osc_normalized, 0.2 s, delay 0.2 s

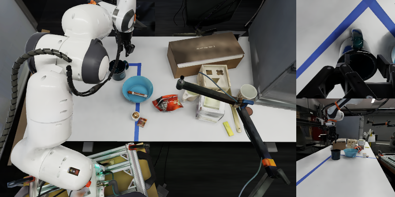R 572 -330 160, -7 16 -98, -89 -45 -1, 49. Camera -167 -259 1012, 43 -13 -89, -28 -96 0

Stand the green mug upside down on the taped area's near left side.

[0.000, 0.000, 0.000, 0.000, 0.000, 0.000, -0.10]
